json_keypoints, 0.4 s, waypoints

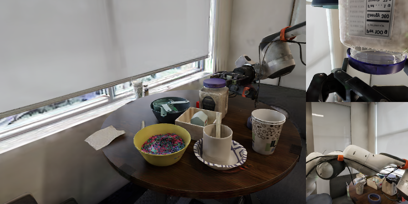R 690 -105 152, 32 95 0, -95 32 0, 88. Camera 292 618 401, 69 -62 -38, -69 -72 -7
{"arm": {"points": [651.1, -218.9, 152.6, 741.0, -122.9, 152.2, 639.0, -87.9, 152.4]}}

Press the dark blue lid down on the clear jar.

{"arm": {"points": [648.6, -219.4, 151.4, 738.8, -123.6, 150.7, 636.7, -88.4, 151.3]}}
